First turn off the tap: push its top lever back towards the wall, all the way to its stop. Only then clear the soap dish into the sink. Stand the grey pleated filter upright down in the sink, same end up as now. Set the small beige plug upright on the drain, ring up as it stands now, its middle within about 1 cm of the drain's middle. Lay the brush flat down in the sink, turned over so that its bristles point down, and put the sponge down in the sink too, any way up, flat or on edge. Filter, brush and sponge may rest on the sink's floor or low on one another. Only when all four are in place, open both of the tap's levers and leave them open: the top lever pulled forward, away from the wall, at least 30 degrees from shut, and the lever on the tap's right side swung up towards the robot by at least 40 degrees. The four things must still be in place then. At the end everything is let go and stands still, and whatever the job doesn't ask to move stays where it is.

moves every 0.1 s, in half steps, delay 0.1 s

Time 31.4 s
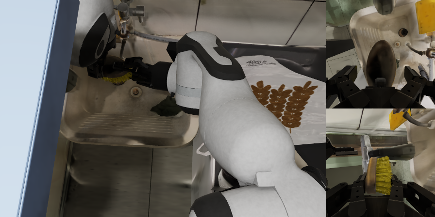C571 R469723357411534530532594489036e535621252 L461718359497600500531501595085e438602257

L496558505
L505548504
L508518501
L497506503
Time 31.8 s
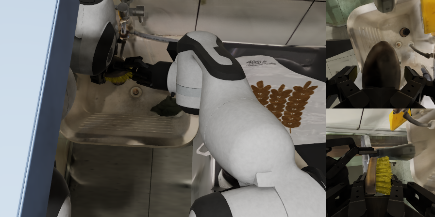C571 R469723357411534530532594489036e535621252 L461728360496600500531501595085e446603259

hold
hold
hold
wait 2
L500500500500500500460
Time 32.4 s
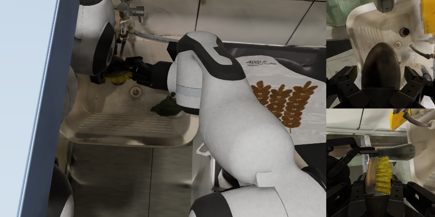C571 R469723357411534530532594489036e535621252 L461727360497600501532500595085e446603259

L500500500500500500460
L500502500500500500460
L500502500500500500460
L500502500500500500460
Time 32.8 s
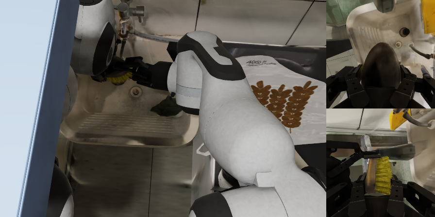C571 R469723357411534529532594489036e535621252 L461727360497600501531500595063e446603259

L500500500500500500460
L500500500500500500460
L500500500500500500460
R502500501500500500518
